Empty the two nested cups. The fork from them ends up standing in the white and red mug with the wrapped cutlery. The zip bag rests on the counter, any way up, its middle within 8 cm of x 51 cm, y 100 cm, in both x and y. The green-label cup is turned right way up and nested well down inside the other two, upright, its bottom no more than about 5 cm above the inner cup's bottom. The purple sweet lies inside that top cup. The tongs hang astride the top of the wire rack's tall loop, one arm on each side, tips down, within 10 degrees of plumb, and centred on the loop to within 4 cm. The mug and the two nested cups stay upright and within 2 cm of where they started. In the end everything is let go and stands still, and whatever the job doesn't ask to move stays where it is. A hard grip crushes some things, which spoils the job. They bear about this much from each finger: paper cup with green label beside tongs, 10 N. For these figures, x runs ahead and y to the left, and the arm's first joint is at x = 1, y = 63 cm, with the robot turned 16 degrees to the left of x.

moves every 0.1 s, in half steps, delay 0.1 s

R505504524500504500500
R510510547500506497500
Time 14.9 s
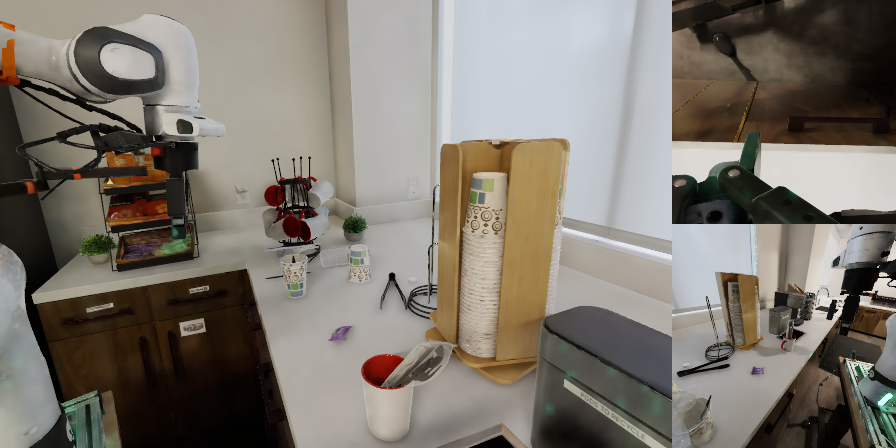C515 R429545408491600497464500593089e355472321

R516514575500510497500
R517516597500512497500
R520514610500514497500
R523512615502516499500
R524512616502516499500
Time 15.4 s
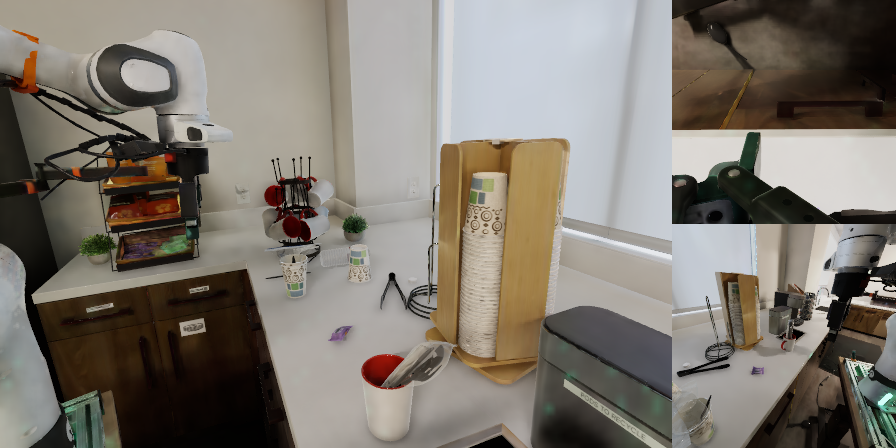C515 R431549421495600497469501595089e361468328

R526512615502518499500
R520506587501514502500
R519506588501514502500
R522506593502514499500
R525508604502516499500
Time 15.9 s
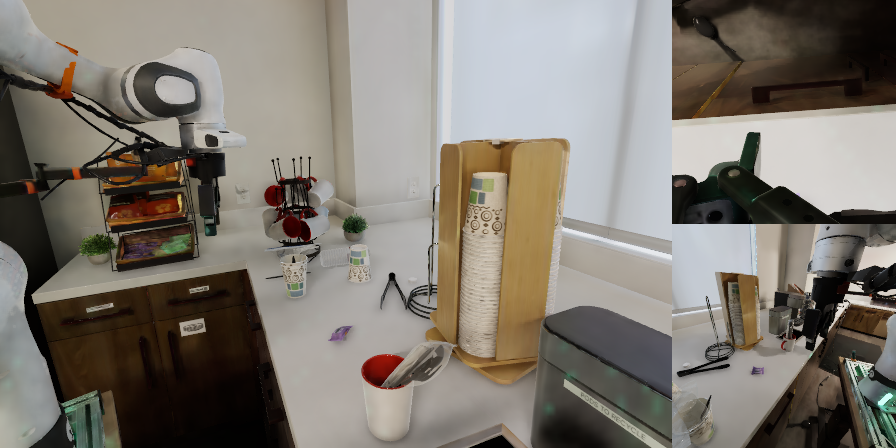C515 R435552436496600498476501597089e370463339

R521506584500512497500
R525508586500512497500
R530508590499514496500
R531510599499514496500
R525506581499512496500
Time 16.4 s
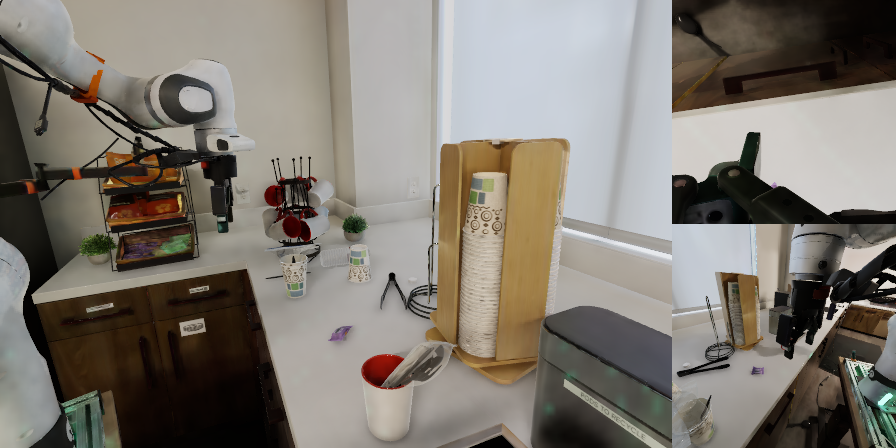C515 R437554451498600499483501599089e380461349

R526508585500512497500
R528508591500512497500
R531510602501514494500
R525508584500512497500
R526510588500512497500
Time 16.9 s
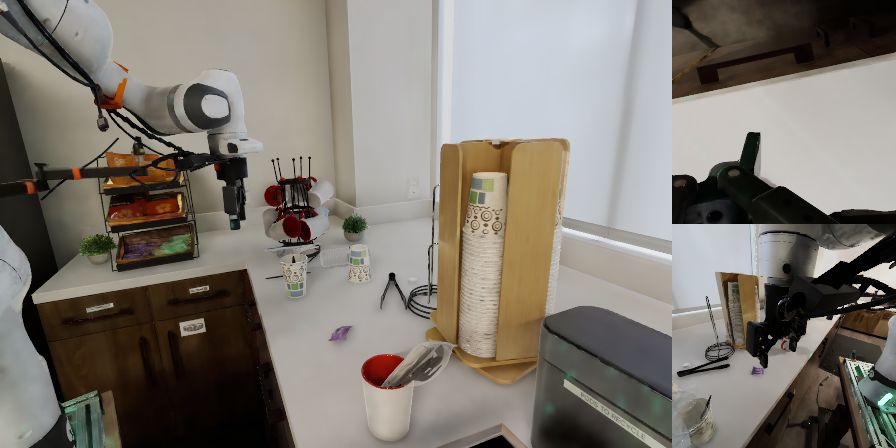C515 R440557464501600499489501599089e391461358

R528510594500514497500
R530510604502514496500
R523508588502512499500
R524510592502512499500
R525510596502514499500
